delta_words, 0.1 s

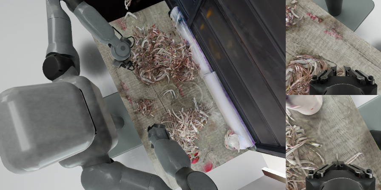R 72 1195 -21, 1 100 10, -100 0 9, 2. L -106 1086 357, 0 100 0, -89 0 46, 20. Camera 1220, 0 99 16, 100 0 0

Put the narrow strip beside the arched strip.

R left 1 up 28 tipaway 0 close 2 L right 0 tipaway 0 open 1
